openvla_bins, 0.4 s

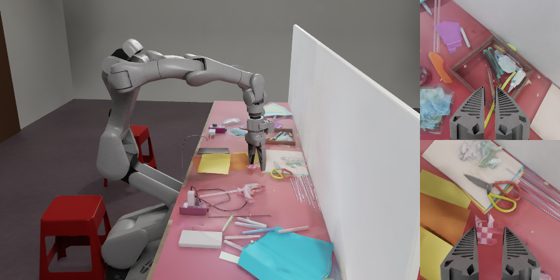R 221 118 1869, 7 92 38, 51 29 -81, 77. L 323 -51 2351, 37 84 41, 56 15 -81, 29. Camera 810, 0 -94 -34

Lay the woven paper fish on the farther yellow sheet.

129 128 128 128 128 128 143 128 128 128 128 128 128 62
